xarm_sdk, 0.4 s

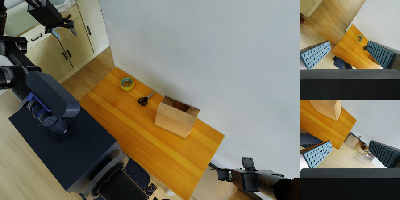R 304 -495 525, 30 1 -95, 61 -77 18, 84. L 311 493 522, 29 -2 -96, 69 -69 22, 84. Camera 33 -323 1171, 38 32 -87, 67 -74 1
right.set_servo_cartesian([304.2, -494.9, 524.8, 169.2, -14.1, 40.7])
right.set_gripper_position(850)
left.set_servo_cartesian([311.2, 493.2, 521.8, 167.1, -10.6, 47.8])
left.set_gripper_position(850)

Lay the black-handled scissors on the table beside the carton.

right.set_servo_cartesian([304.3, -494.8, 524.9, 169.2, -14.1, 40.7])
left.set_servo_cartesian([346.5, 483.1, 510.6, 167.4, -7.8, 59.9])
